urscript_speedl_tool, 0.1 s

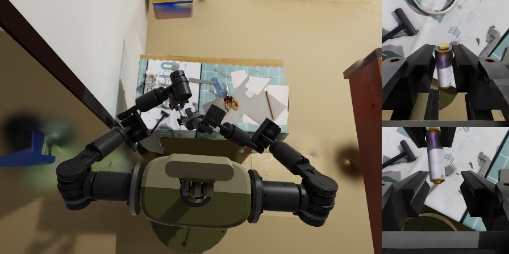R -8 1153 415, -23 86 46, 90 1 43, 37. L -46 1151 464, -2 100 3, 90 0 44, 19. Camera 1257, 1 96 30, 100 -1 0

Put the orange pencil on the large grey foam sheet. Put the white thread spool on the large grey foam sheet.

speedl(in_tool([0.002, 0.027, 0.102, -0.02, 0.00, 0.04]), a=5) # right
rq_move(129) # right
speedl(in_tool([0.000, 0.000, 0.000, 0.00, 0.00, 0.00]), a=5) # left
rq_move(255) # left
